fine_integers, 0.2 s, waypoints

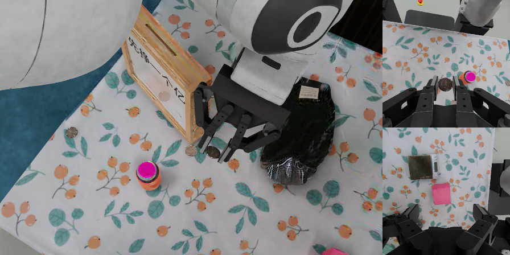R 321 -254 299, -2 3 -100, -100 3 3, 85. L 376 74 219, -51 13 -85, -5 98 17, 23. Camera 171 -4 779, 35 21 -91, 50 -87 -1
32133,-25389,29943,21881,-22533,-554,8497,37558,7395,21901,1233,-25987,-2119,2265

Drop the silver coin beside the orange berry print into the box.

32131,-25389,29941,21880,-22532,-555,8497,41031,9708,26602,-1221,-22900,-2176,41
